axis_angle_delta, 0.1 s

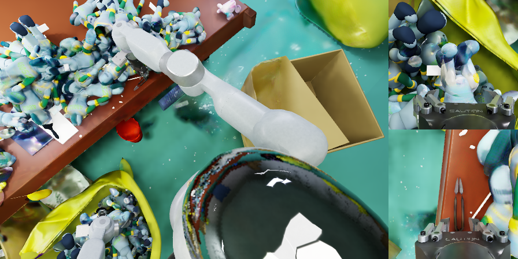R 681 -202 296, 0 0 -100, 100 9 0, 38. L 329 449 106, 26 30 -92, 76 -65 0, 84. Camera 99 20 1233, 20 -21 -96, -71 -70 0

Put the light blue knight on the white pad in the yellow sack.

right position: -0.2 -0.2 -0.7; rotation: -0.15 -0.97 0.19 1.5; gripper: 3.6
left position: -0.1 -0.1 -0.1; rotation: -0.32 0.88 -0.35 0.2; gripper: 9.5
